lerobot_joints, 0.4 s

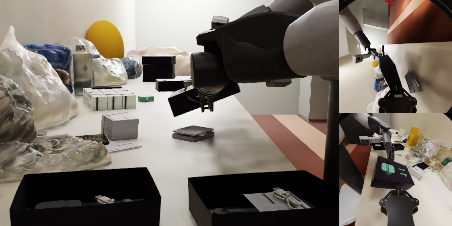R joints -65 53 32 -99 35 -31 58, 231 -313 105, 45 78 -43, 89 -44 13, 0. L joints -37 25 77 -88 51 -35 -9, 267 -180 100, -13 -93 -35, -2 35 -94, 0. Camera 497 713 228, -17 -97 -18, -99 17 0
{"right_j1.pos": -64.7, "right_j2.pos": 52.7, "right_j3.pos": 32.0, "right_j4.pos": -99.1, "right_j5.pos": 35.0, "right_j6.pos": -30.5, "right_j7.pos": 58.0, "right_grip.pos": 0, "left_j1.pos": -37.5, "left_j2.pos": 24.9, "left_j3.pos": 76.8, "left_j4.pos": -88.0, "left_j5.pos": 50.5, "left_j6.pos": -35.1, "left_j7.pos": -8.7, "left_grip.pos": 0}

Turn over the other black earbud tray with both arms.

{"right_j1.pos": -63.4, "right_j2.pos": 54.5, "right_j3.pos": 29.6, "right_j4.pos": -99.7, "right_j5.pos": 38.5, "right_j6.pos": -28.6, "right_j7.pos": 59.2, "right_grip.pos": 0, "left_j1.pos": -36.3, "left_j2.pos": 27.0, "left_j3.pos": 75.9, "left_j4.pos": -89.6, "left_j5.pos": 46.6, "left_j6.pos": -35.4, "left_j7.pos": -8.5, "left_grip.pos": 0}
